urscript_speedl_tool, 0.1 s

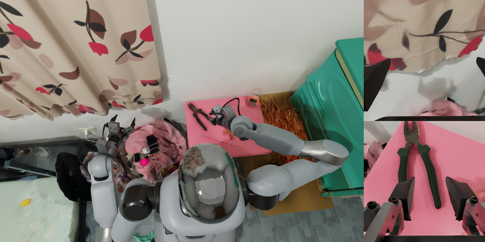R 149 1076 477, -33 78 53, 86 2 52, 39. L -305 965 427, 20 29 94, 98 -4 -20, 98. Camera 1177, -2 92 38, 100 2 0

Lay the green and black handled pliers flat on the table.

speedl(in_tool([-0.033, 0.189, -0.187, 0.21, 0.10, -0.24]), a=5) # right
rq_move(152) # right
speedl(in_tool([0.000, 0.000, 0.000, 0.00, 0.00, 0.00]), a=5) # left
rq_move(0) # left
